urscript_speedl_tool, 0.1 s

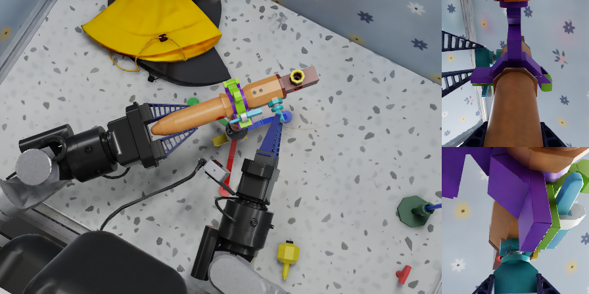R 102 1004 237, 23 -13 96, -23 -97 -8, 33. L -57 1011 241, 94 -6 33, -33 -1 94, 40. Camera 1317, 0 98 18, 100 0 0

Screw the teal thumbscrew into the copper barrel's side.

speedl(in_tool([-0.004, 0.005, -0.001, 0.39, 0.01, 0.62]), a=5) # right
rq_move(255) # right
speedl(in_tool([0.000, 0.000, 0.000, 0.00, 0.00, 0.00]), a=5) # left
rq_move(255) # left
